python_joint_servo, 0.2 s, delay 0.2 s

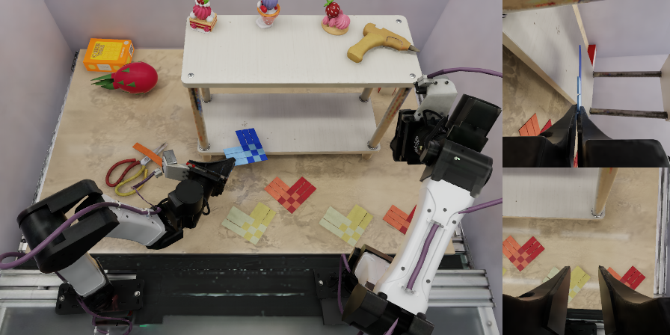R joints -32 55 74 -63 -24 -21, 225 -375 293, 76 0 -65, -1 -100 0, 32. L joints -57 97 27 59 -35 -86, 286 -11 132, 92 -36 -17, 9 -22 97, 1. Camera -159 -32 956, 46 -4 -89, -6 -100 1
right.servo_j([-0.564, 0.963, 1.289, -1.102, -0.420, -0.370])
right.gripper.move(0.032)
left.servo_j([-0.995, 1.698, 0.471, 1.032, -0.619, -1.504])
left.gripper.move(0.001)

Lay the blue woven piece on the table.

right.gripper.move(0.031)
left.servo_j([-0.733, 1.472, 0.298, 0.977, 0.054, -1.275])
left.gripper.move(0.000)
